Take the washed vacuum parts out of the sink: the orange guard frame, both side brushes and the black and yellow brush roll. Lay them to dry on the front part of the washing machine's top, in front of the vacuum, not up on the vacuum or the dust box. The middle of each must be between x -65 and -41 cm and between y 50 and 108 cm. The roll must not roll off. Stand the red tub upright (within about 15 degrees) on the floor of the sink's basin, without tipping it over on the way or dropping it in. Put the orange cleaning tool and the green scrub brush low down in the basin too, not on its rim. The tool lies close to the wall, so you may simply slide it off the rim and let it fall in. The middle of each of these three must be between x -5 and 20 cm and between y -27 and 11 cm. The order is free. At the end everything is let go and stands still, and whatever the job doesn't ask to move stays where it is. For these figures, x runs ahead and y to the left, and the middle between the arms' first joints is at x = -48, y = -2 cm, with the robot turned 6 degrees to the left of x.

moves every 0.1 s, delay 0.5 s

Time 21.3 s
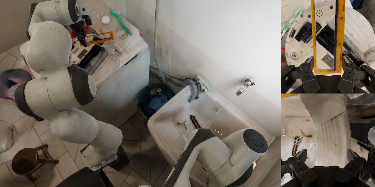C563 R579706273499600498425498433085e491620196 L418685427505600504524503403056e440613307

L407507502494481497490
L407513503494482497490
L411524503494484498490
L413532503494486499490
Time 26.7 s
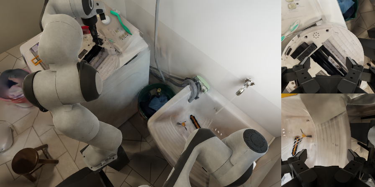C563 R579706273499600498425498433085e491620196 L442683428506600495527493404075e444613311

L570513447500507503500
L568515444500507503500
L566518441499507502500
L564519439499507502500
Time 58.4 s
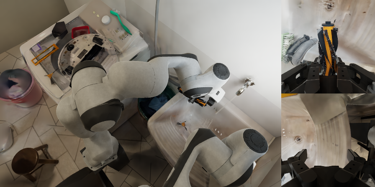C563 R579706273499600498425498433085e491620196 L569714356498599517436512424024e465614305

L406482527494490500490
L408482526494490500490
L410483525494490500490
L411484524494490500490
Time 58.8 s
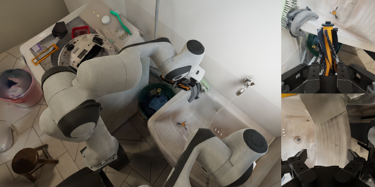C563 R579706273499600498425498433085e491620196 L545704372498599514448511415024e449612300

L412484523494490500490
L412484522494489501490
L412484522494488501490
L411485519494488502490
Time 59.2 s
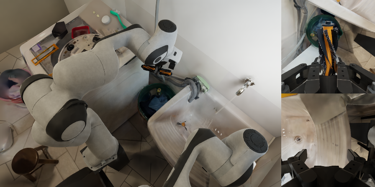C563 R579706273499600498425498433085e491620196 L521696387499599510461509408024e439612295

L411487518494488503490
L410490515494487503490
L411492514494486503490
L411495511494485504490
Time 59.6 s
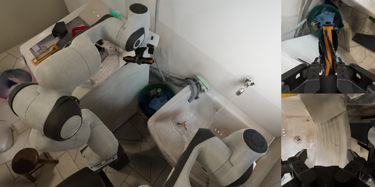C563 R579706273499600498425498433085e491620196 L496691400501600506476507403024e434613293

L411497510493485504490
L411499507493485504490
L411501505493484504490
L410503502493484504490
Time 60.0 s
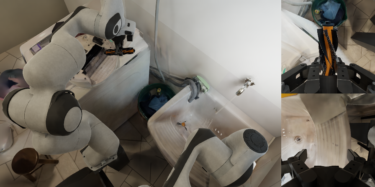C563 R579706273499600498425498433085e491620196 L469686410502600504493505400024e433613293

L411505499493483504490
L411506497493483504490
L412506497493483504490
L413506497493482503490
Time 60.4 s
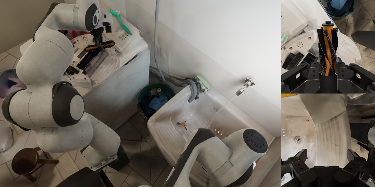C563 R579706273499600498425498433085e491620196 L442684417500600503513503401024e434613296

L415506499493482502490
L416510501493482501490
L417513502493482501490
L419524503494483501490
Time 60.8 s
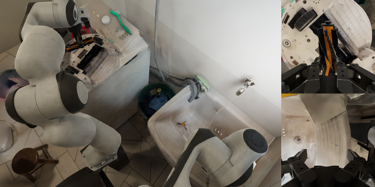C563 R579706273499600498425498433085e491620196 L413685421497600502533503406024e435613302

L420534504494484501490
L427551504494487501490
L433565504495489500490
L446577503495492500490
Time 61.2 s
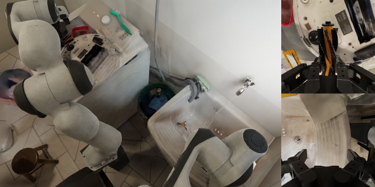C563 R579706273499600498425498433085e491620196 L385685423493600499553503415024e438614314

L457583501496495499490
L472577499497498498490
L483568497498500497490
L493551496499500496490
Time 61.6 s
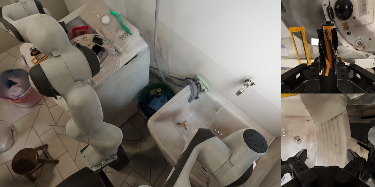C563 R579706273499600498425498433085e491620196 L362693425491600496567503426024e440619332

L500538494499501495490
L504529492500501495490
L505525492500501495490
L506519491501501495490
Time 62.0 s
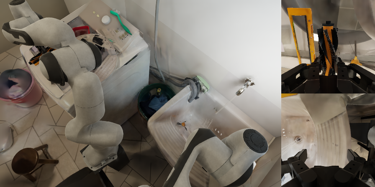C563 R579706273499600498425498433085e491620196 L347715427488599493572503431024e438629348

L507515489501501494490
L507511488501501494490
L507509488501501494490
L508508488500501494490
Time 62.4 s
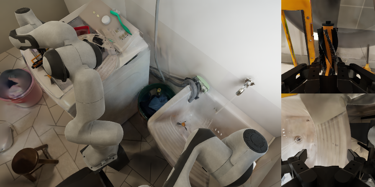C563 R579706273499600498425498433085e491620196 L345726428487599491572503431024e437633353

L508509489500501494490
L508507489500500495490
L508503491501500496490
L508502492500500497490
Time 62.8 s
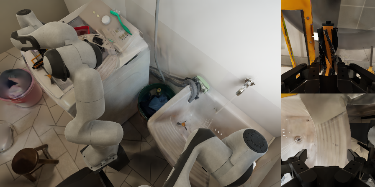C563 R579706273499600498425498433085e491620196 L344728428487599491572503431024e437634354

L507502494
L505501496
L504501498
L503501499
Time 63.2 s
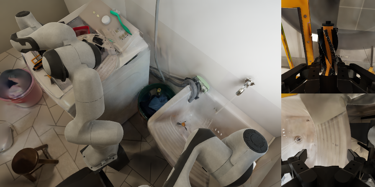C563 R579706273499600498425498433085e491620196 L345730427490599492572502430024e436634354

L502501499
hold
hold
L501501500499500500524
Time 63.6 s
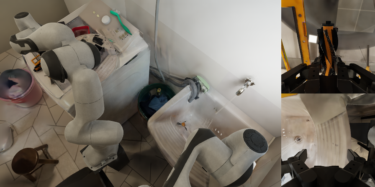C563 R579706273499600498425498433085e491620196 L346730426492599493572501430024e436633352

L501500500499500500524
L501500500499500500524
L500498500499500500515
L498485502500501501506
L498472504500503501500
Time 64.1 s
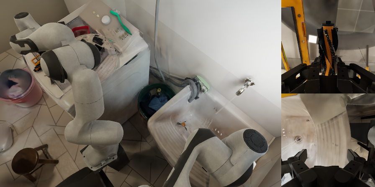C563 R579706273499600498425498433085e491620196 L346730426492599493572501430024e436633352

L501457508501512499500
L504446512502521498500
L506442517503529497500
L507443519504534497500
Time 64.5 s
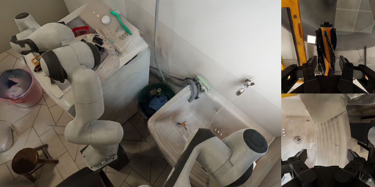C563 R579706273499600498425498433085e491620196 L347731425493599492571499430048e436632352

L506447519504536497500
L506451519504537497500
L506454520504537498500
L506456521504538498500
